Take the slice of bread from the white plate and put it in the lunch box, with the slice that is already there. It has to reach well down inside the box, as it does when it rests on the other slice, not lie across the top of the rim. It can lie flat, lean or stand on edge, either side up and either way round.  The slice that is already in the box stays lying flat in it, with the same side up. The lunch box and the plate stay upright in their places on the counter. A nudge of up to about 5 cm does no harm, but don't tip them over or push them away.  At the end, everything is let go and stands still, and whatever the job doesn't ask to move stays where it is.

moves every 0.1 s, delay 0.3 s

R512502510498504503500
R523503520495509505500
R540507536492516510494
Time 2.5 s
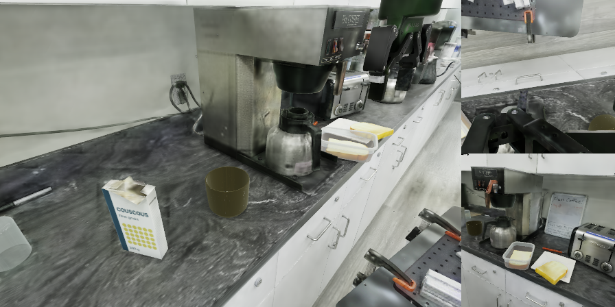C529 R561531348503600492419498441088e659466287

R552509546491520513494
R561513555491523516492
R565515558492525518500
R566519561493526518493
R566521562494526518500
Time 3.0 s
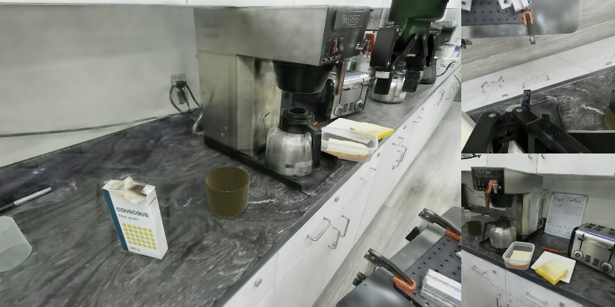C529 R572533359494599484411488456082e661467286

R564524564496526517493
R562525566497527517500
R559528568498527516492
R558530569498527515500
R556533570498528515492
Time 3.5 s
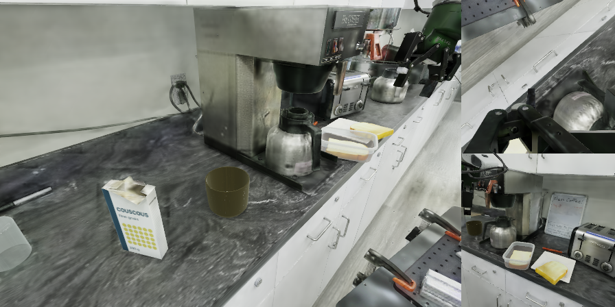C529 R596539384465592483408463491072e660469283

R554535572499528515500
R554537573501529515492
R555538575502529514500
R555541574505529513491
R553544574506529512495
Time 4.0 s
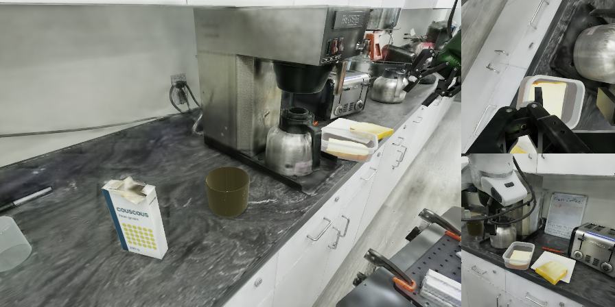C529 R616549406445583498418446521061e658464291

R549547569509529511491
R547550565511528509495
R543549556512525505493
R541548549513523502500
R536543540513519499494
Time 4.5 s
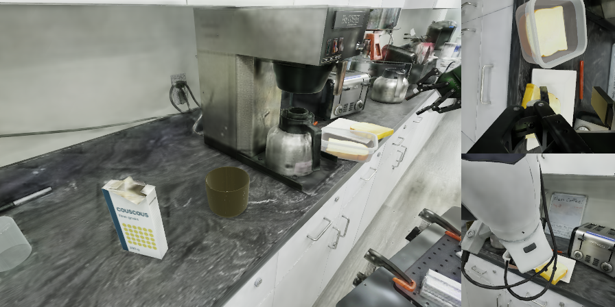C529 R636565433433567532449427545049e655458314

R531539533513516497500
R525531525511512496500
R519525520510509496500
R514515514507505497500
R510506509505502497500
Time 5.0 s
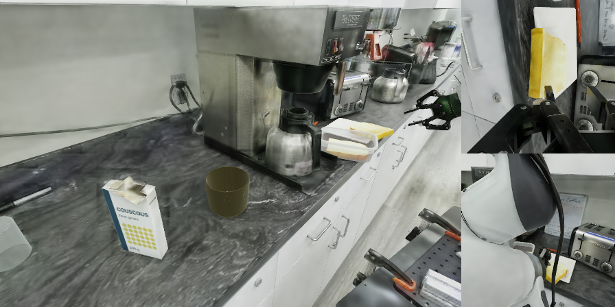C529 R647580447442554561469416545040e644457339

R508500507503500498500
R505496506503500499500
R504494506503500500500
R503495505
R503496504
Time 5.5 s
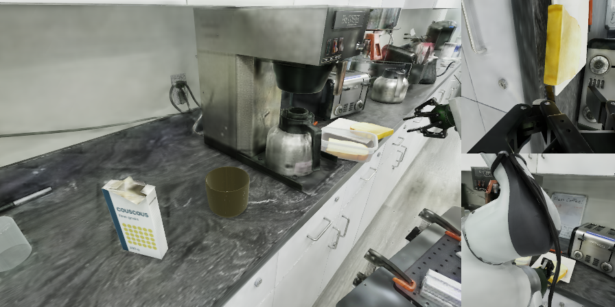C529 R651587450447553566468415543040e635460350

R502498502
hold
hold
hold
hold
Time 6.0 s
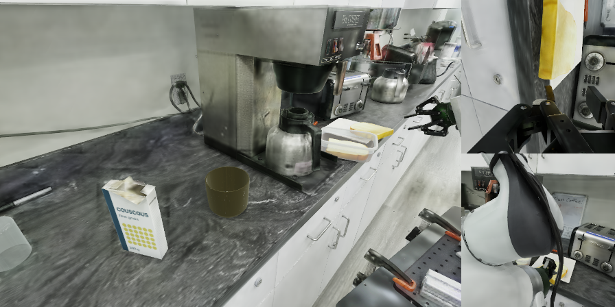C529 R652585451447552568468414541040e635460350

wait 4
R494505498504503503500
R487510495509506507500
R480518490513509510500
R477525485515511511500
R476529485516512510500
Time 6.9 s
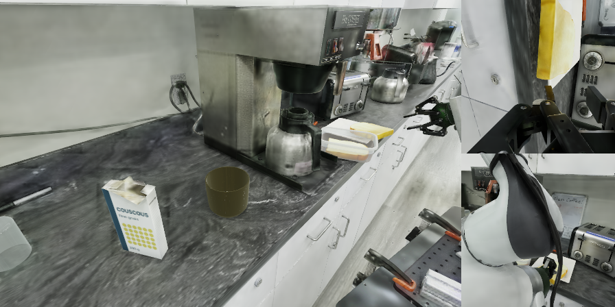C529 R651585452447549570470413539040e634461352

R476531487517512510500
R480529492515510508500
R485527496513509506500
R492520498507505503500
R496512498503502501500
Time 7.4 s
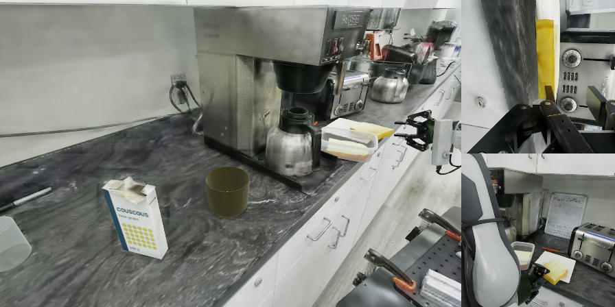C529 R642591450453523585489403521040e629467364

R499504498
hold
R500497500
R499498500
R498498499
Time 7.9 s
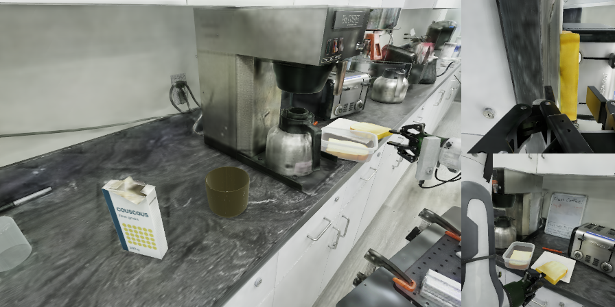C529 R639597449458515589494401513040e624476375

R498498499
R498498499
R498498499
R498498499
R499498499
R499499498
R499500498
R500501498
R500501498
hold
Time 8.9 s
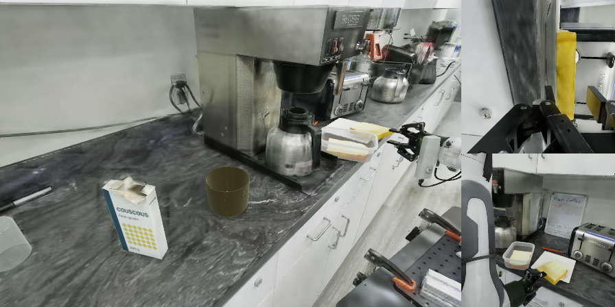C529 R639596450458514589494401512040e624476375

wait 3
R498501505
R496501509
R493500515
R492499520
R493499522
R493500523
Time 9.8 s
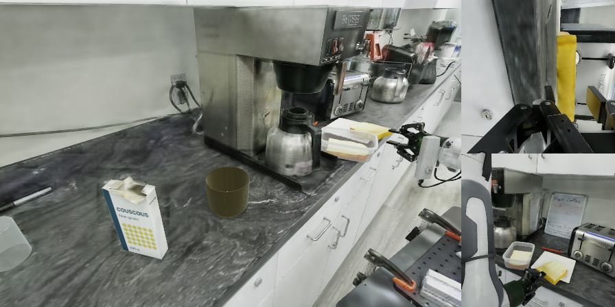C529 R638597449458514589494401513040e624475375

R494501519
R495502517
R497503512499502501495
R498503509499502501495
R499503507
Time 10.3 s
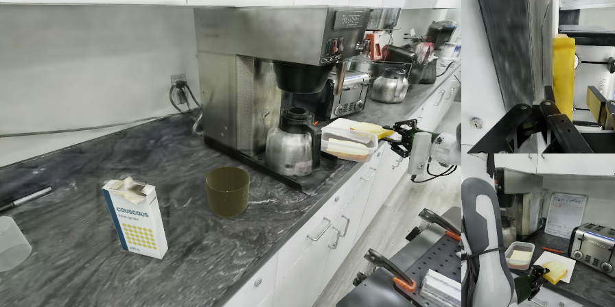C529 R635596455457514589493401512040e624475374

R499503506
R499502506
R499502506
R498502505
R499503503
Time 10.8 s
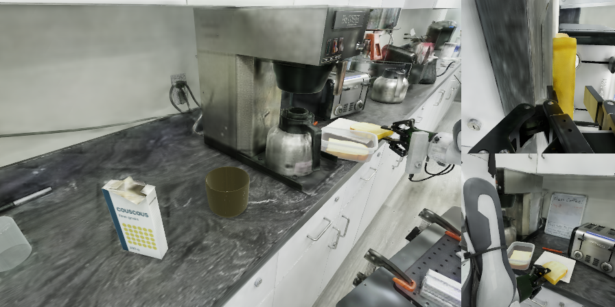C529 R635596457458514590493401512035e624475374

R500503502
R501503501
R502503500500499501465
R502503500500499500465
R501502500500499500468
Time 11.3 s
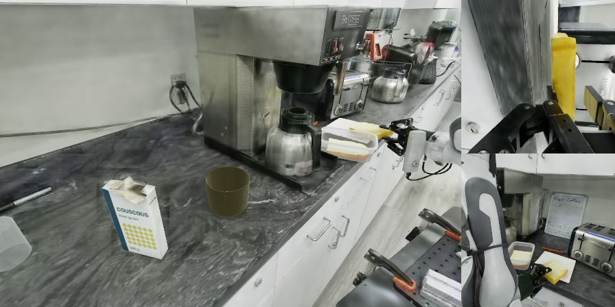C529 R634595458458514590494401513035e623475374

R501501500500499500478
R501499499501500500488
R500499499501500500491
R500499498501500500491
R500499498501500500491
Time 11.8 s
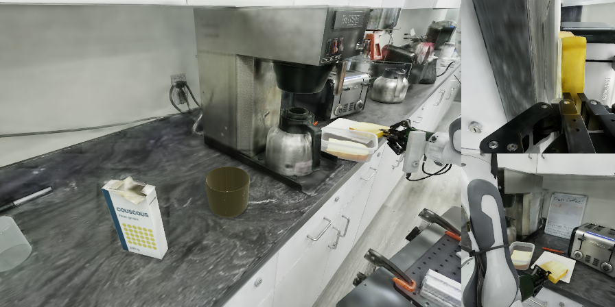C529 R635597458458515590494401513009e622476375

R501499499
R501498499
R501498499
R501498499
R501499499
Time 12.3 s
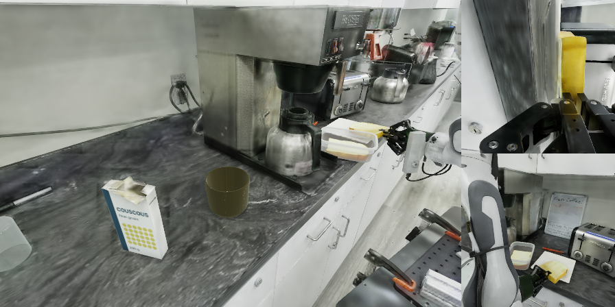C529 R634597458458514590494401513009e622476375

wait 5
R499489498499497499491
R498478496498495498491
R493460492496490496491
R488445489494487495491
R476433481492483493491
R467425475491480493491
R457426466490478493491
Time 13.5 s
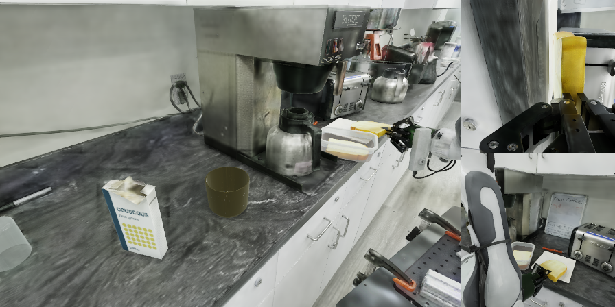C529 R635593457453517586490402514009e625472369

R450429461491477493491
R445439457491476493491
R441449455492476492491
R444467457492478492491
R449481460492481492491
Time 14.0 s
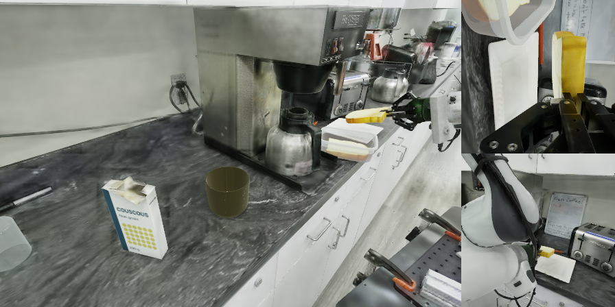C529 R623573448433535566473407522009e643457337

R462493469494487493491
R473500477495491494491
R486501487496496496491
R494499495497499497491
R499497500
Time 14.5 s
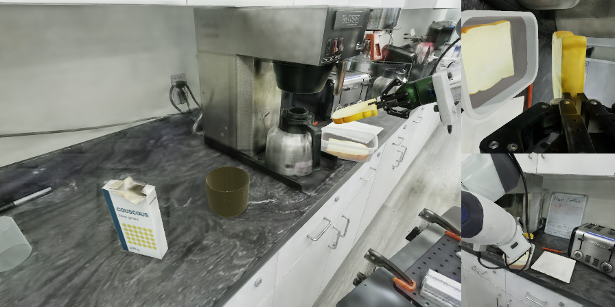C529 R603563433422546542459411521009e654457317

R500496502
R500496502
R500496502
R500496501
R499497501
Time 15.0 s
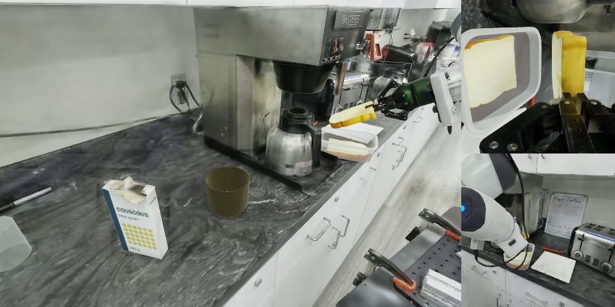C529 R600564430421548538456413521009e654457316

hold
hold
hold
hold
hold
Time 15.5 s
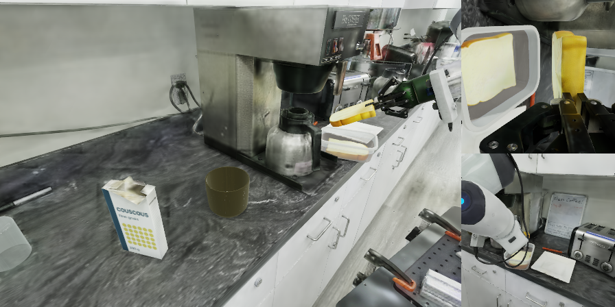C529 R600563431422550539456413522009e655457315

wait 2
R501507503
R502514505
R501525507501501500491
R501534509
R499539510
R498542511502501500491
R499538514503501499491
R499534515503501499491
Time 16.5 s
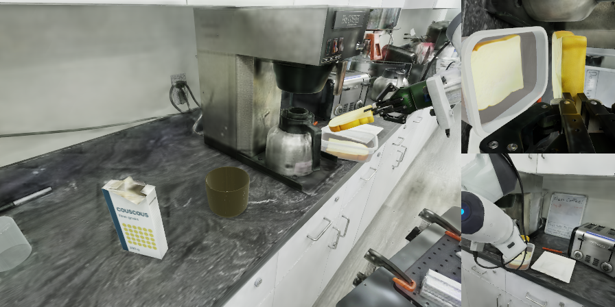C529 R600567431423550539456413524009e654457318

R500526515503501499491
R500521514504501499491
R501513513504500499491
R502507512504500499491
R503502512504500500491
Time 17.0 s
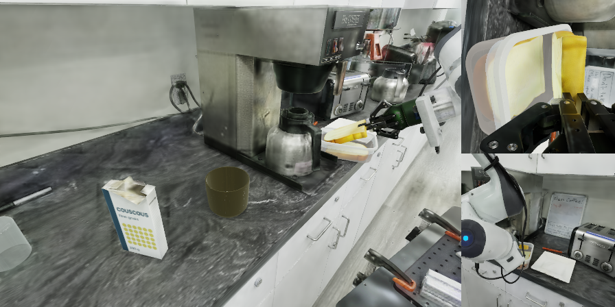C529 R598581431423550540456414525009e644456332

R502499511504501501491
R502499510504501501491
R502499510504501501491
R502500508503500500491
R502501506
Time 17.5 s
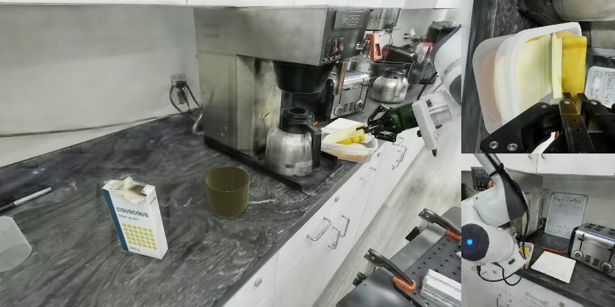C529 R598583431424551539455414525009e641456335

R501501503
hold
hold
hold
hold
